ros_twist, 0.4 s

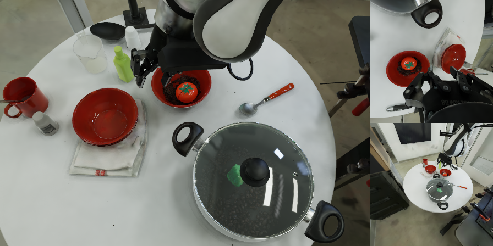R 691 -70 141, 36 17 -92, 82 41 40, 58. Camera 580 302 667, 5 -46 -89, -100 -7 -2

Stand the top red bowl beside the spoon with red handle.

twist: {linear: {x: 0.018, y: 0.011, z: -0.043}, angular: {x: 0.00, y: 0.00, z: 0.00}}
gripper: {position: 0.058}
